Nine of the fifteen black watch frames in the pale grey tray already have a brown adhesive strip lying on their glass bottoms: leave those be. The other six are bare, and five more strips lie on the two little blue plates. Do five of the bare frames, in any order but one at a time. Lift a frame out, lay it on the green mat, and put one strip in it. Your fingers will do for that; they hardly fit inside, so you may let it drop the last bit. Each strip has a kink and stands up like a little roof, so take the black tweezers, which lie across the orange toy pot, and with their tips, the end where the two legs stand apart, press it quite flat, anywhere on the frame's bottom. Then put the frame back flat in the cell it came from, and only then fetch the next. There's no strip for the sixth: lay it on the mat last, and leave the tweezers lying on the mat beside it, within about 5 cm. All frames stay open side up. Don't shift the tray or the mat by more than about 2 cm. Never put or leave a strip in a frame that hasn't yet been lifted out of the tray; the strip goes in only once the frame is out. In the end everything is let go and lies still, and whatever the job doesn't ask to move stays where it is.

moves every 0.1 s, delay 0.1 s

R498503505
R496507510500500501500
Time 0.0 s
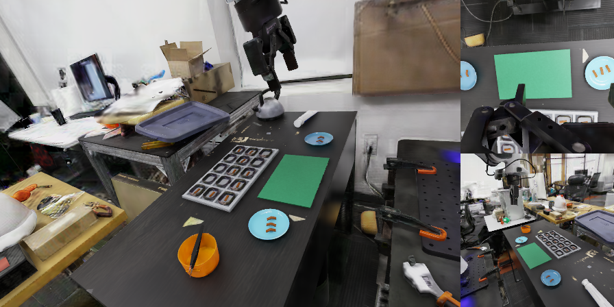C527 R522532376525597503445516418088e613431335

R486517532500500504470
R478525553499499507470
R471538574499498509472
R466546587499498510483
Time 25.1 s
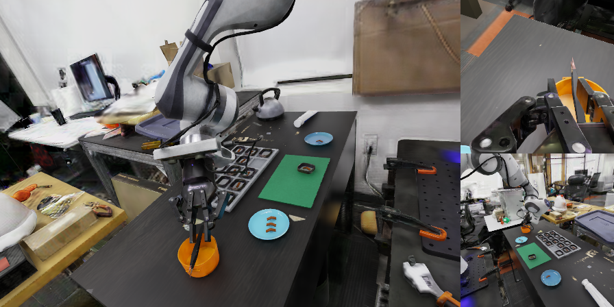C527 R463591335495561421400502508028e554471370

R485500495497502503500
R486500494497502502500
R487501494497502502500
R489502495497502502500
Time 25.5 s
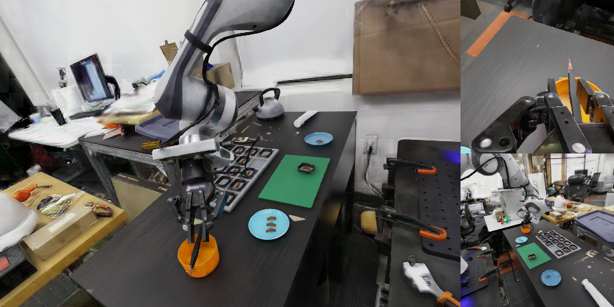C527 R461591335494560420400502509028e554471370

R492502496
R495502498
R498501500
hold
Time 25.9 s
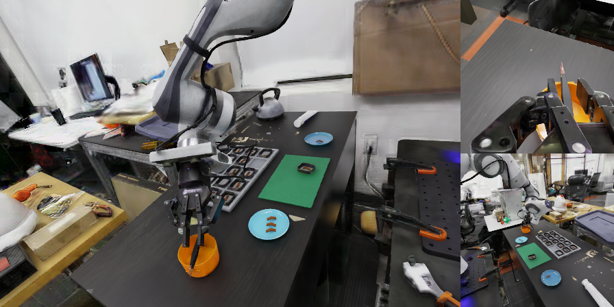C527 R459592334492558419401501511028e553473370

hold
R501498500
R502499500
R502499500
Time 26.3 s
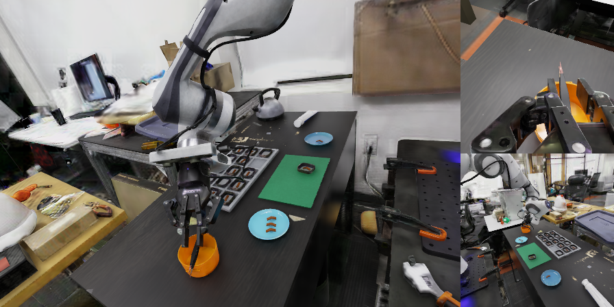C527 R459591334492558419401500510028e553473370

R502499500
R502499500
R502499500
R502499500
R502499500
R502499500
R502499500
R502499500
R502499500
R502499500
R499499499501498500500
R497499498501497500500
R495500497501495500500
R494502496501494500500
R495506497501494499500
R497509498500495499500
R498513499500496498500
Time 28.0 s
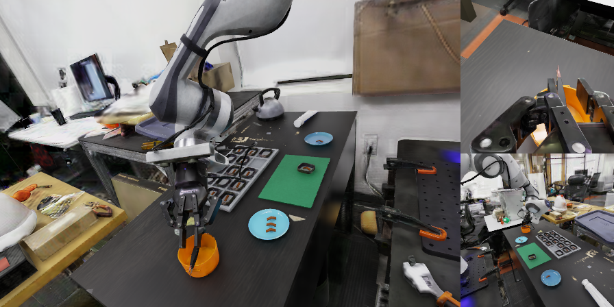C527 R458591333492559420400499508028e552473370

R498516501499496498500
R498517501500496498500
R497517501500497499500
R497515501500497499500
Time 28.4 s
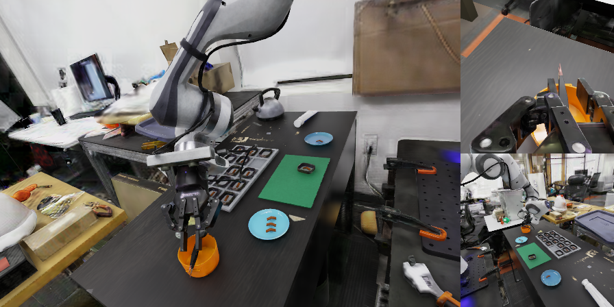C527 R458593332493559419400499508028e551475370

R497514502500497499500
R496513502500497499500
R496512502500497499500
R497511502500497499500
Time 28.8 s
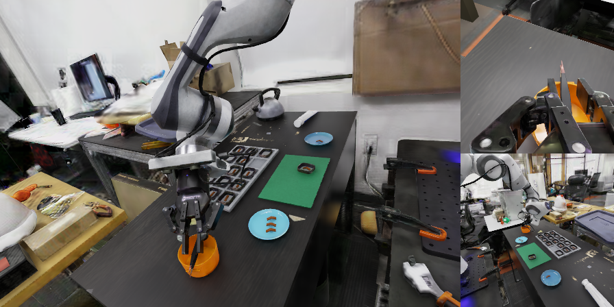C527 R459595332494558419400500508028e551476370

R497510502501497499500
R497509503501497499500
R497508503501497499500
R497508503501497499500
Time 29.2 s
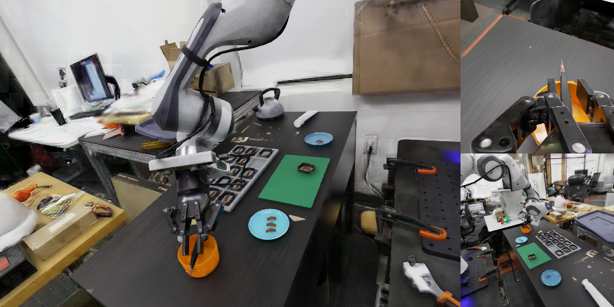C527 R458595332494558419400500508028e551477371

R497507502
R498505500500498499472
R499501500499499499472
R502499500499500499475
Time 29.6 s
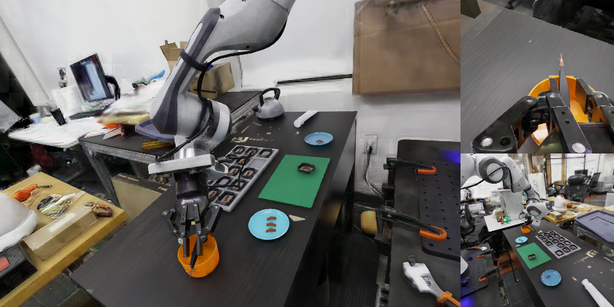C527 R458597333496559419400500505020e550479370

R504497500500500499485
R504489501500500499489
R504481500500500499489
R510465506502499499489
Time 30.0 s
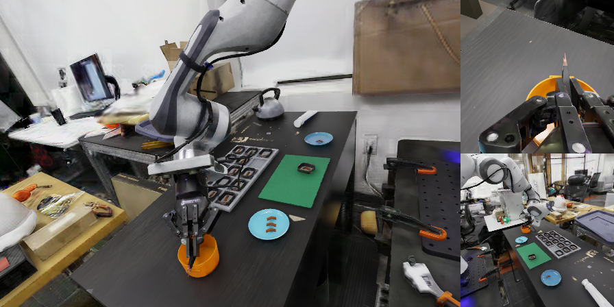C527 R458597332496558419400500504011e549479370

R516450513505498499490
R535447533511493499490
R554449550517488499490
R571464563521484500490
